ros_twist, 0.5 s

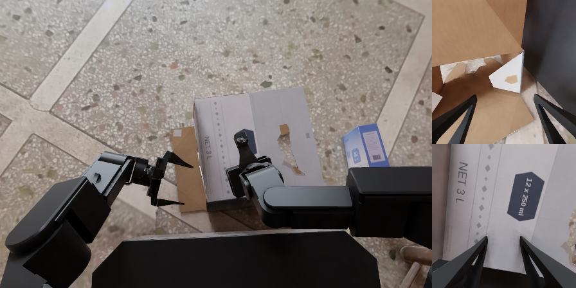R 338 -43 170, 28 8 -96, 28 -96 1, 56. L 322 114 102, -26 -94 -24, -96 27 0, 98. Camera 226 64 950, 23 -5 -97, -5 -100 4

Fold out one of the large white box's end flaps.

right_twist: {linear: {x: 0.000, y: 0.000, z: 0.000}, angular: {x: 0.00, y: 0.00, z: 0.00}}
right_gripper: {position: 0.056}
left_twist: {linear: {x: -0.019, y: -0.046, z: -0.015}, angular: {x: 0.00, y: 0.00, z: 0.00}}
left_gripper: {position: 0.100}
